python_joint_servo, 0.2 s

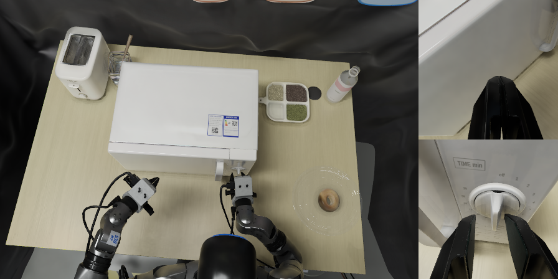R joints -31 -17 32 -35 57 49 -63, 306 -29 132, 88 16 -44, 18 -98 0, 26. L joints 60 81 78 -35 -72 27 -24, 248 210 233, 73 -46 -50, -63 -74 -24, 0. Camera 76 56 1138, 32 1 -95, 8 -100 1
right.servo_j([-0.532, -0.303, 0.555, -0.603, 1.000, 0.851, -1.103])
right.gripper.move(0.026)
left.servo_j([1.042, 1.418, 1.362, -0.614, -1.264, 0.470, -0.415])
left.gripper.move(0.000)

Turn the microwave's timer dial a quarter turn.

right.servo_j([-0.530, -0.309, 0.560, -0.599, 0.978, 0.834, -1.092])
